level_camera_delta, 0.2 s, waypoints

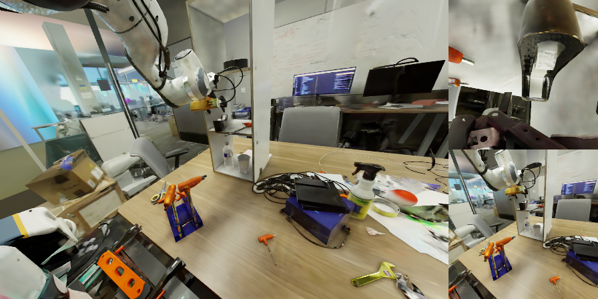R -55 131 810, 24 74 63, -96 7 28, 81. Camera 552, -4 42 91, 99 10 0

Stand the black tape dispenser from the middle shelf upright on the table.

R500501498499501500499
